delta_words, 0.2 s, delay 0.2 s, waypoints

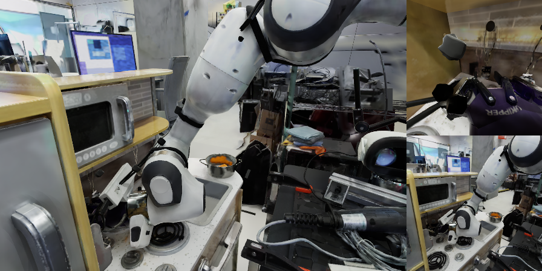R -334 391 468, -98 17 2, 1 -1 100, 49. Camera 476, 0 34 94, 100 0 0

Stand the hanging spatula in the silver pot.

R left 21 down 12 away 4 tipnear 1 tipright 1 close 1
